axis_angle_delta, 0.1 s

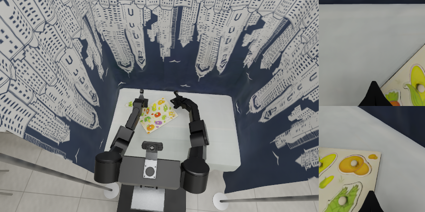R 622 -91 60, 44 69 -58, 76 -63 -17, 0. L 588 132 71, 61 -9 -78, -6 -100 7, 0. Camera -126 -38 1294, 49 3 -87, 8 -100 1

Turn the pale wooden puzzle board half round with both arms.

right position: 0.0 0.0 0.0
left position: 1.0 0.5 -1.1; rotation: 0.05 0.42 -0.91 8.9
